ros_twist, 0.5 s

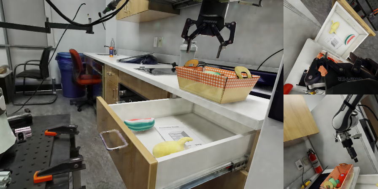R 600 -38 158, -4 8 -100, -64 77 8, 89. Camera 214 -472 177, 38 88 -28, 92 -38 6

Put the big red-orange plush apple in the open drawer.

twist: {linear: {x: 0.120, y: 0.053, z: -0.019}, angular: {x: 0.00, y: 0.02, z: 0.32}}
gripper: {position: 0.089}
